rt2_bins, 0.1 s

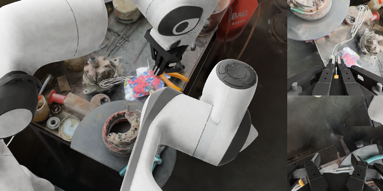R 301 -187 314, -1 0 -100, -91 40 1, 63. L 461 17 297, -24 22 -95, 39 91 12, 2. Camera -29 -182 1102, 43 22 -88, 45 -89 0

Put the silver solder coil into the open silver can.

0 121 136 129 127 128 105 92 137 144 135 131 114 141 254
